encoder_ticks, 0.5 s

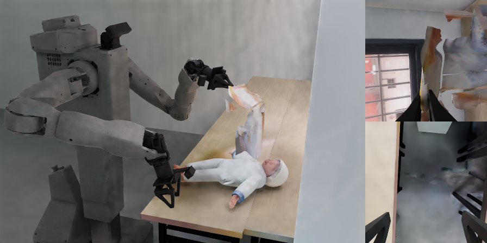R joints -98 -80 112 101 -114 -55 -26, 574 -468 141, 32 4 -95, 10 -100 0, 79. L joints 44 23 -31 -118 -56 26 64, 651 17 432, 88 -41 -25, -25 5 -97, 9. Torso joints -397. Base. Head 0 52. Camera 1011 -1623 881, -31 89 -34, 94 33 0
928,1138,3318,3198,748,1426,1751,79,2544,2311,1697,710,1410,2341,2771,9,-397,0,0,2048,2048,2639

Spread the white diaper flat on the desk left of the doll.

928,1138,3318,3198,748,1426,1751,79,2534,2341,1745,751,1437,2307,2745,0,-397,0,0,2048,2048,2639
